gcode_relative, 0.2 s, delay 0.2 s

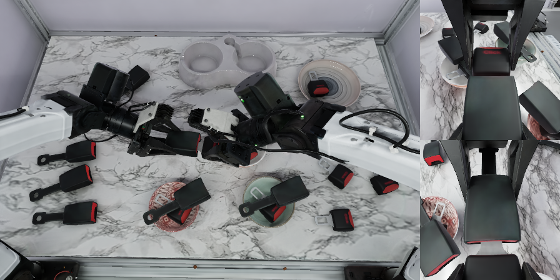R 268 1 150, 9 70 -71, 98 -18 -4, 52. L 281 85 142, -16 -88 -44, -99 15 7, 49. Camera 1 -6 720, 44 2 -90, 1 -100 -1

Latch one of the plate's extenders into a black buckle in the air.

T1 G91 G1 X1.5 Y10.3 Z6.5 A1.8 B-0.7 C0.5 S10.4
T2 G91 G1 X-0.9 Y-5.2 Z5.0 A-1.1 B-1.0 C-0.7 S5.0
